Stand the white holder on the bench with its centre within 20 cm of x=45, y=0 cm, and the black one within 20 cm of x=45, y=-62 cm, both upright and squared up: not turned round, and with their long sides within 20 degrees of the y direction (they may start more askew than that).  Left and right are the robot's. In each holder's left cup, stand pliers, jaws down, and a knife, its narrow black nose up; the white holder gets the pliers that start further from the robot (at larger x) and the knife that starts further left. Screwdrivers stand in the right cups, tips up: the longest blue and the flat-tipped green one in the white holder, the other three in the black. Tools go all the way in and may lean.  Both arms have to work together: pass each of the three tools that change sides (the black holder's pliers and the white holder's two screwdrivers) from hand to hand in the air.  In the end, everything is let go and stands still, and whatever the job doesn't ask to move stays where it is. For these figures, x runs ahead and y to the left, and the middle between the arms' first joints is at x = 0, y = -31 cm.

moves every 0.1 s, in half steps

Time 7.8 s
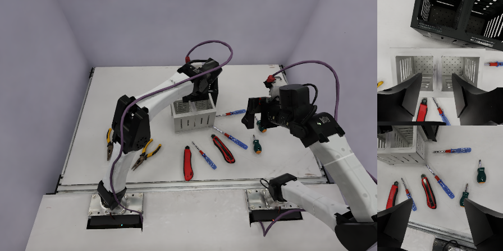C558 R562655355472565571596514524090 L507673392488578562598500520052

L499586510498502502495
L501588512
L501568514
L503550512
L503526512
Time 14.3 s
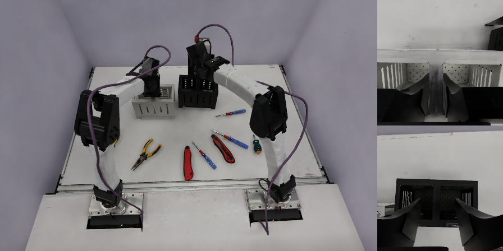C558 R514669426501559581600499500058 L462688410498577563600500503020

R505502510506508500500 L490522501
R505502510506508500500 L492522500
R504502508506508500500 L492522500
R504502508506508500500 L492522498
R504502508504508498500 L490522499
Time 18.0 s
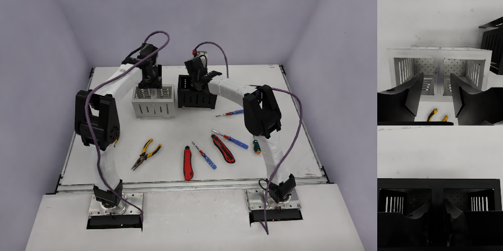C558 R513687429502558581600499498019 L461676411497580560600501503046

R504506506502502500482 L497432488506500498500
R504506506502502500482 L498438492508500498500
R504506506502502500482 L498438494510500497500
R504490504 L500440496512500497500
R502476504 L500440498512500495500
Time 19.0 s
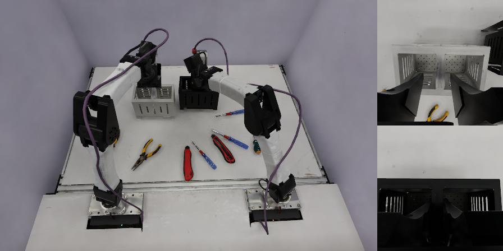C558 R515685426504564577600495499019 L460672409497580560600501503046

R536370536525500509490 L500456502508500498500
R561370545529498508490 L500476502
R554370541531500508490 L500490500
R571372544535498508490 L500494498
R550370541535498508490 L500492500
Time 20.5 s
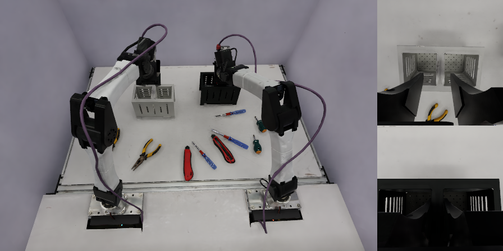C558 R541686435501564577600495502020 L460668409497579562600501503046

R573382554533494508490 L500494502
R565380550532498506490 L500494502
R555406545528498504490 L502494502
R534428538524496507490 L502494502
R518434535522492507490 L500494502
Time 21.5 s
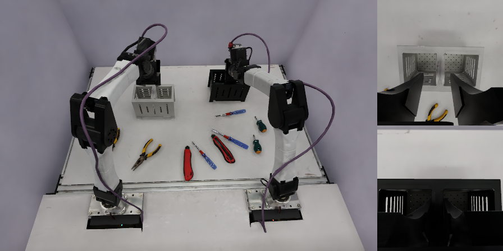C558 R553687440498562579600498504019 L460668409497579562600501503046

R505492522512498503490 L502496502
R505498520510498503490
R505502518510498503490
R505506516508498502490
R505510514506500502490
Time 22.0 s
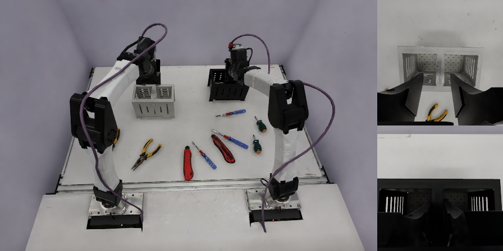C558 R553687442497559581600499505020 L460668409498578562600500503046

R505516512
R507516510
R507516510
R507516510
R506516508
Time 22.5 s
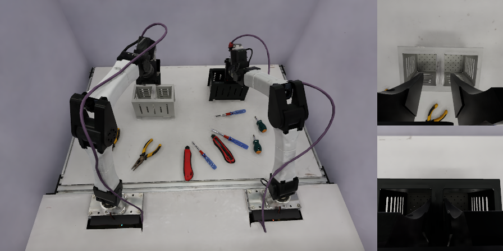C558 R553687442497558581600499505019 L460668409498578562600500503046

R506516508
R506516508
R506516506
R506516508
R506516508
R506516508
R506516508
R506516508
R506516506
R506516502
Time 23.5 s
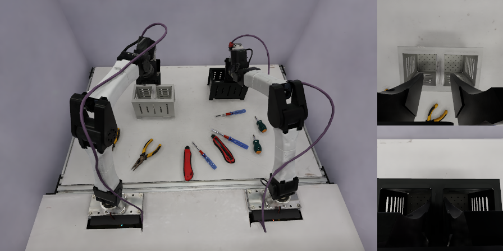C558 R553687444497556583600500504019 L460668409498578562600500503046

R506516498
R506516494
R506516494
R506516492
R506516492494498498528 L501496490496500500500
R506516492494498498528 L505492478490502501500
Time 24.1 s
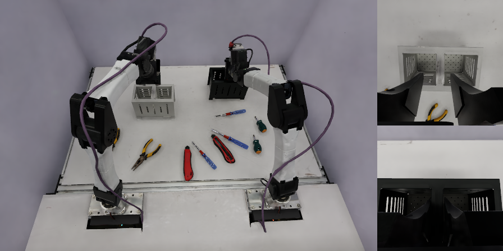C558 R553687444496555583600500504020 L460668409498578562600500503046

R506516492494498498526 L515488451480502499500
R502506492 L526488426472504500500
R501504488 L530496424470504500500
R501494488 L539508412468504500507
R501484488 L543514405466502500507
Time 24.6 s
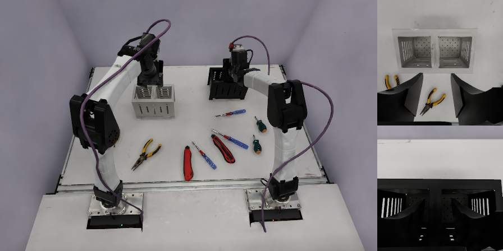C558 R553688445496556583600500505046 L464664400498585552600501501050

R501476488 L544518399464502500506
R501476488 L534512422474500499500
R501450486 L536514424476500499506
R501424484 L538518422476498499506
R501400484 L545522411472500500500
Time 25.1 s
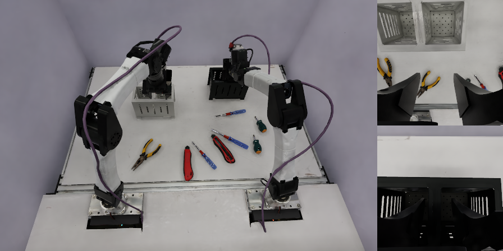C558 R554688444496558581600499505046 L471666389499591540600502500058

R499400488 L538518424478500499500
R499380484502500502500 L536526422476500499505
R499366478502500504500 L534532418474498501505
R500348472502500504500 L541540408470498502500
R499354478508500504500 L532534422476500501500
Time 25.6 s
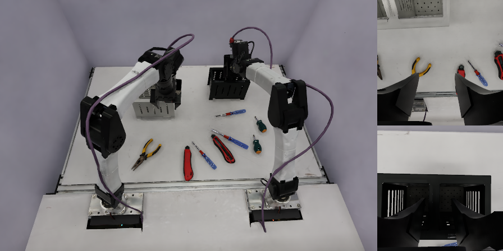C558 R554681441497564577600498505046 L481669376501596529600500497063

R499374480510500505500 L517526443480498501500
R502398460500502504500 L515532443480496503505
R505412442490502503500 L526538430476498503505
R508408425484502503500 L537548414470500504500
R505400438490502505500 L532544422472500504500
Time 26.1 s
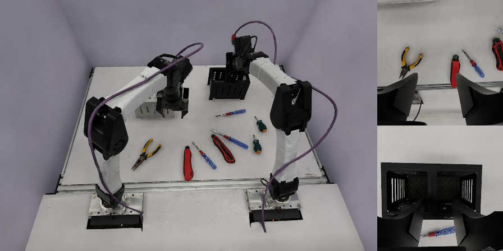C558 R556676435499571571600497505046 L488672367502598521600499496067

R508402427490502507500 L532550424470500506500
R513416417486502507500 L530560424468498506500
R518432399478502505500 L535574416464498508500
R517440415484502505500 L528570424468500510500
R521454409480502503505 L526580430470500510500
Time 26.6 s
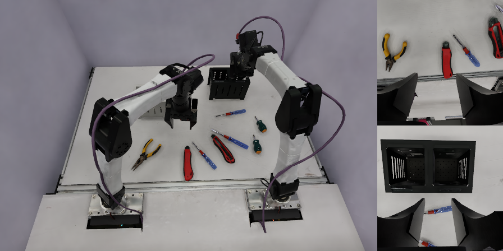C558 R558671425498578563600498505046 L495676358504599513600497494067

R525470400476502503505 L522584435472498510500
R528478388472502502500 L526594432472498510500
R523472407478502503500 L525582445476498509500
R523470409480502503500 L520582455482498507500
R525472406480502503500 L512582465486496507500
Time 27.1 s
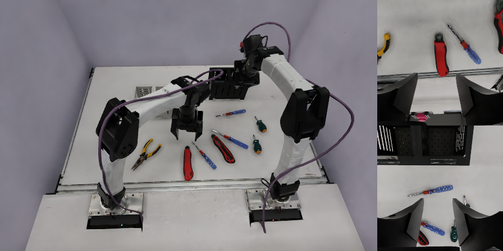C558 R563674410499587549600499504050 L501686349502600503600498494067

R530482392476502501500 L508588467488496507500
R525476410480502503500 L506576472488498507500
R525478412480500503505 L505566476490498507500
R525484412480500503505 L499560480490498507500
R530496396474500501500 L493558480490498509500
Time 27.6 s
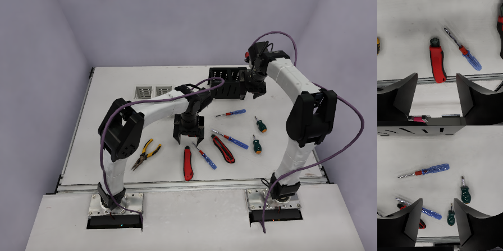C558 R568678397499594535600500502055 L503693348503600504600497495067

R523486413480498501500 L491552478488500509500
R523488415478498501500 L489548479489500511500
R525492414476496501500 L489542477489500511500
R531502402470496500500 L487540477489500511500
R534510396464496500500 L487540475489500511500
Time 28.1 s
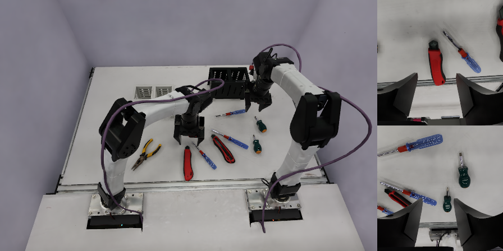C558 R574684384500598518600500501055 L503694349503600504600497495067

R534514398462496500500 L487540475489500511500
R527508410466496500500 L485540475487500511500
R524514419462496500500 L484538473487500511500
R516518429462496500500 L485538475487500511500
R513522437462496500500 L485538475487500511500
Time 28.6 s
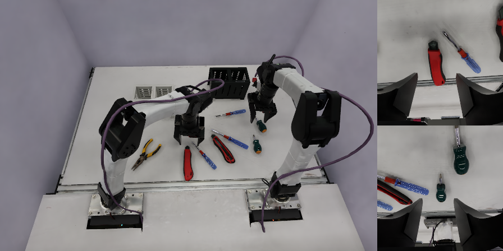C558 R579689375500600502600500500055 L504695349503600504600497495067

R509526443464496500500 L485538475489500511500
R505518452470496500500 L485538475489500511500
R504510460476496501500 L485538475489500511500
R502504464480496501500 L485538475489500511500
R502502464482498501500 L485536475487500511500
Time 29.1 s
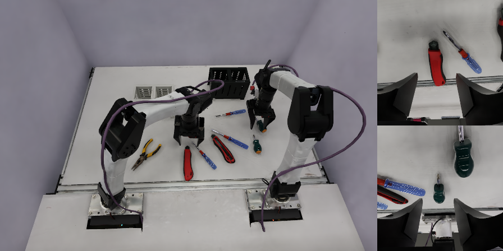C558 R581697371500599489600500501055 L503695348503600504600497495067

R500496466484498501500 L487532477489500511500
R500496470486498501500 L489526481490500509500
R499496474490498501500 L489522483492500506500
R499500476490498501500 L489522483492500506500
R499498478492498500500 L489522483490500507500
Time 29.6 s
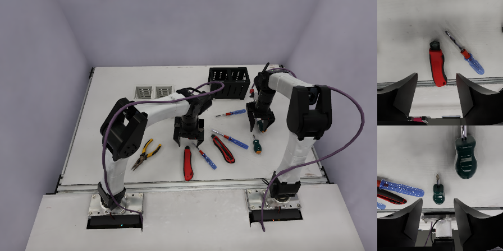C558 R581700369500599485600500501055 L503697348502600502600499495067

R499494482492498500500 L491520484492500506500
R499490482494498500500 L491520484492500506500
R499486482494498500500 L491520484492500506500
R499484482494496500500 L491520484492500506500
R499484482494498500500 L491520484492500506500
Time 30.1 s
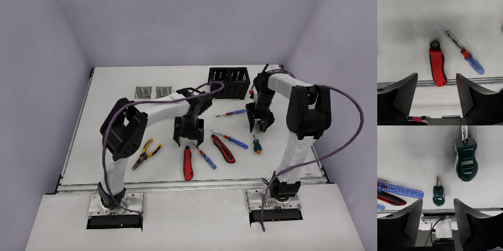C558 R581701369500599484600500501055 L503697347501600502600499495067

R499482482494498500500 L491518484492500506500
R499484482494498500500 L491516486494500506500
R499482482494498500500 L494508492
R499482482494498500500 L496502494
R499482482494498500500 L496500496
R499482482494498500500 L496500496
R499482482494498500500 L496500496
R499484482494498500500 L496500496
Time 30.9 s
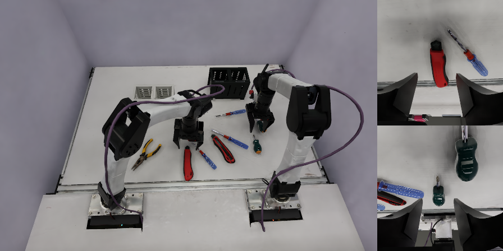C558 R581701369501599484600500501055 L502699346500600500600500495067

R499484484494498500500 L496500496
R499486486 L496500496
R499486490 L496500496
R498486492 L496500496
R498488494 L498500496
R498488494
R498488494
R498488494
R498488494
R498488494
R498488494
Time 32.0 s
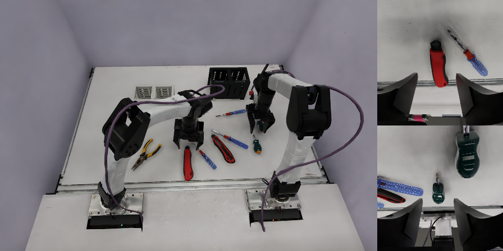C558 R581700367501598482600500501055 L502699346499600500600501495067

R498488496
R498488498
R498490500
R498490502
R498492504
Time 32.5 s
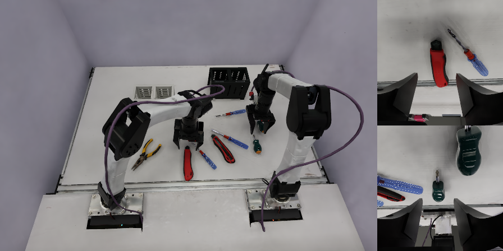C558 R581700366501598480600500501055 L502699346499600500600501495067

R498492504
R498512504504496500486 L502520498
R496532502504494500486 L504542496500502500500
R496556502504494500474 L504562496500502500493
R496572506504494500484 L510574499502504498493
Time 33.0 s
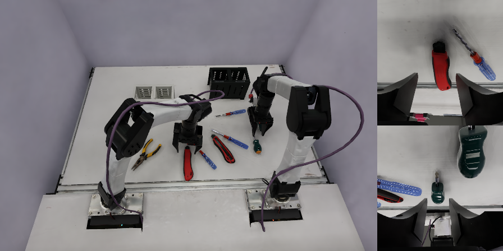C558 R581703365501598479600500502032 L501705343496600496600504494064

R495570514506494500488 L514562507504502494494
R495566516506496500500 L517548513506502492500
R495560516506496500500 L517536517508502492500
R497554514506498500500 L515532517508502492500
R497552514 L513534513506502494500
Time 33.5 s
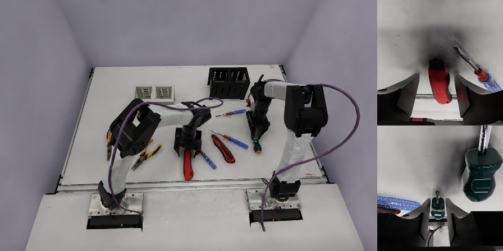C558 R581712365501598480600500504026 L501713343496600497600504494060

R497552510 L511540511506500494500
R497548510 L511550511506500494500
R496546508 L511558511506502494500
R496528506 L511542511506502496500
R496514506 L511526511506502496500
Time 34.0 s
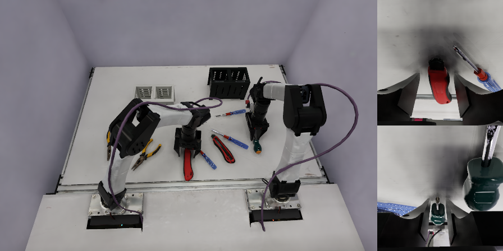C558 R581714365501598480600500504026 L501713343498600496600502494059

R496508506502498500474 L511518511506502496460
R496504506502498500474 L511510511506502496460
R498504508504498500484 L505510512504502500460
R498504508504498500495 L495510510504500504467
R498492508504498500495 L494496508504500504467
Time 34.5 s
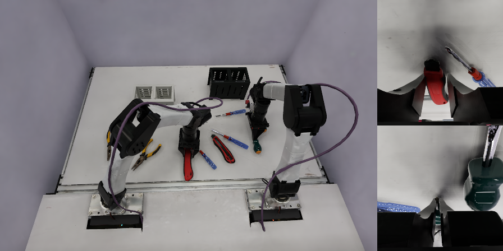C558 R581714365500598480600501504006 L503713343501600497600499493035

R498480506504498500495 L494482508504500504467
R498452506510498501495 L493452510512500503490
R498424508514498501495 L491422515520500501490
R495400518528496504495 L487394527534498500490
R494392528538494506495 L486370539550498495490
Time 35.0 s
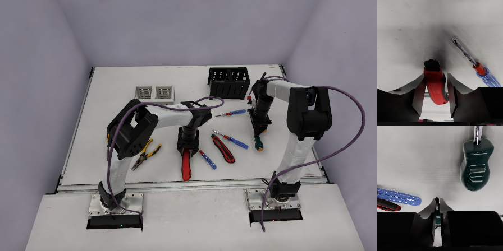C558 R581707365500599485600501505006 L501711343497600499600503493035

R488396545546492507495 L477356557562496493490
R485402555550490507495 L464360568566496494490
R482408571551490509495 L446368581566494498490
R477406591555488509495 L433374592566494500490
R472398616561488511495 L426372604566494500490
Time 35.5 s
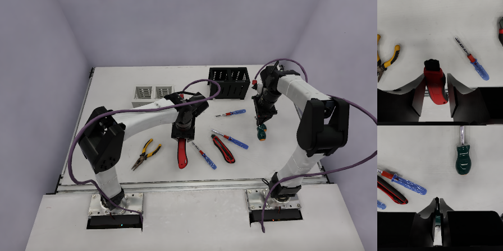C558 R580690372496599510600503509006 L497689350500595530600502495035

R476420602550492507495 L441400589554496499490
R474414610553492509495 L439394598556496499490
R471408620555492509495 L438390604558498499490
R466394640563490511495 L424376616564498498490
R471410622555492509495 L439390600556498497490
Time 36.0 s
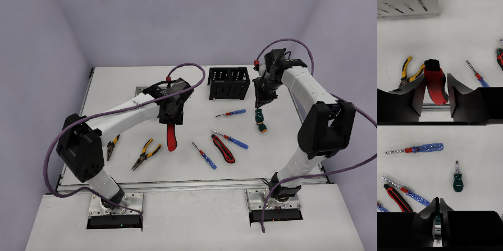C558 R576675389490593536599504515006 L484674366498584555600503498035

R469414626555492509495 L440380604560498497490
R467416630555492509495 L440380606562500499490
R465414636557490509495 L436384608560500499490
R470432618548492507495 L445398589552498497490
R472438608544492508495 L455394583552498497490
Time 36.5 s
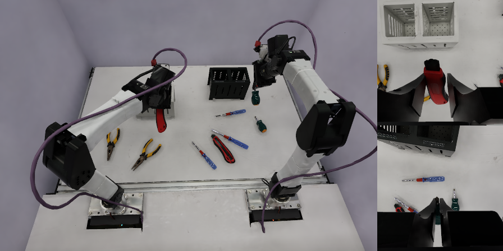C558 R572664403485582555598504520006 L474663379498570571600504499035

R474440606542494508495 L460394578552500497490
R475442600540494506495 L462402570548498495490
R472434608546494507495 L450394577552496495490
R470430610548492507495 L450386579556498493490
R468424618555492509495 L449380585560498493490
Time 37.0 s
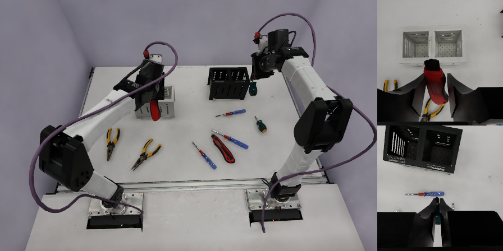C558 R570659414482574564597504522006 L467657389497559580600505501035

R472430606548492507495 L460386570554500493490
R472428608551494509495 L460382572556500493490
R470422612553492509495 L458378572560502495490
R468416618557492509495 L450374579564500494490
R467420624557492509495 L443374583564500494490
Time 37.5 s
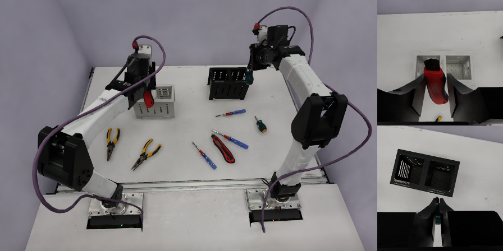C558 R568655425478564574597503525006 L460651399496547588600504502035

R466426618552494507495 L447376583562500495490
R468430612548494507495 L452384577556502495490
R473434594542494506495 L465402564546502497490
R476446579536496506495 L473430554538502498490
R480454569532496504495 L479444547532502500490
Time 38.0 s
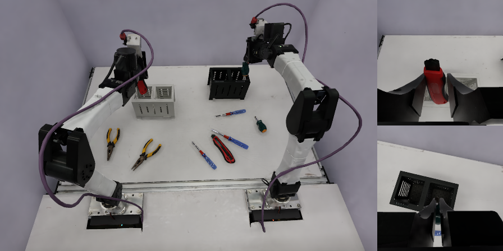C558 R565654437476553581596502528006 L451644410496531595600501504035

R480460565530496504495 L478444543532502498490
R479464561528496504495 L476448537530500500490
R481464557528498504495 L478450531528500500490
R483460551528498504495 L481452525526500501490
R483458547528498504495 L485454521526500501490
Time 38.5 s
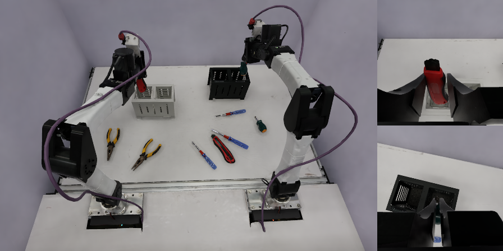C558 R564656441475552582596502528006 L449646413497529596600501503035

R484462543528498504495 L485456519526500499490
R484470539526498505495 L487458519524498499490
R486474537524498503495 L485452519524498501490
R486476533520498503495 L485446519526498501490
R486472533520498503495 L485442517526498501490
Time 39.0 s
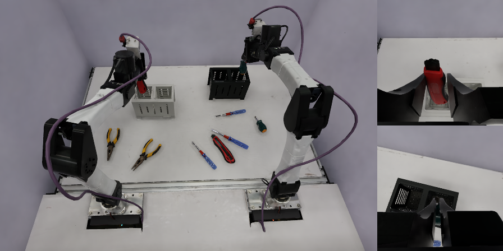C558 R564656442475550583596501528006 L449648413497528596600501503035

R486470533520498503495 L487442517526498501490
R486470533520498503495 L485440517524498501490
R486470533520498503495 L485440517524498501490
R486470533520498503495 L485442515524498501490
R486470533520498503495 L485442515524498501490
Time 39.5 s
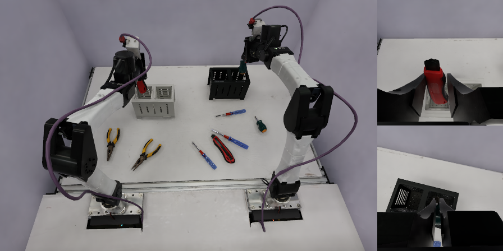C558 R564656442475549583596501528006 L449648413497528596600501503035

R488470531520498503495 L485442515524498501490
R491470527518498503495 L485442515524498501490
R497468520516500503495 L485442515524498501490
R499470516514500503495 L487444515522498499490
R499474514512500501495 L493450512520498499490
